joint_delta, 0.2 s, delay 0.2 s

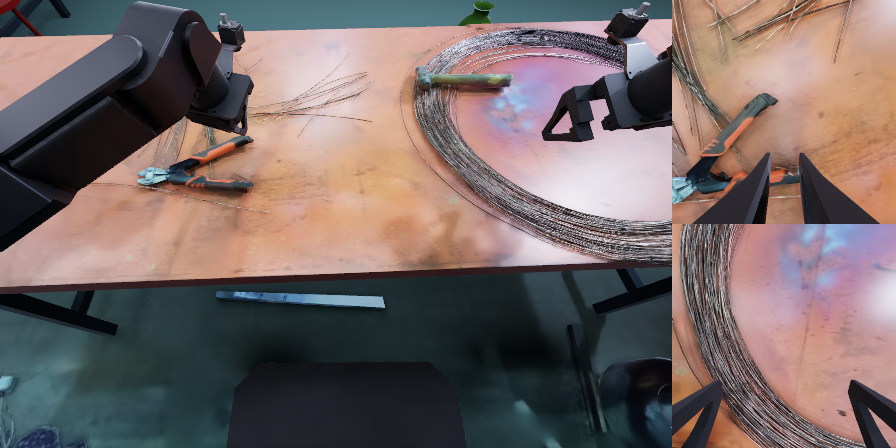R joints -30 51 22 -106 -54 -15 88, 560 -338 118, 40 9 -91, 22 -98 0, 99. L joints 53 -37 -57 103 52 36 -89, 594 183 92, 29 -8 -95, -29 -96 -1, 22. Torso joints 120. Base. Camera 219 24 429, 50 0 -87, -1 -100 0

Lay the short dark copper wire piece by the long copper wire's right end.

L592597402315583410533501 B500500500
